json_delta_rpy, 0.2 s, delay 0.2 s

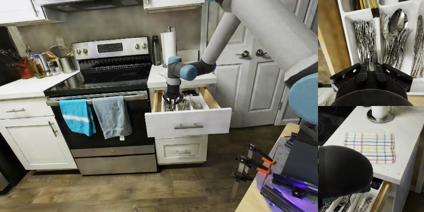R 667 -12 -115, 6 6 -100, -76 -65 -8, 13. Camera 55 609 333, 69 -57 -45, -67 -74 -8

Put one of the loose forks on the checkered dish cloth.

{"arm": {"position": {"x": -0.3, "y": 0.4, "z": -0.9}}}
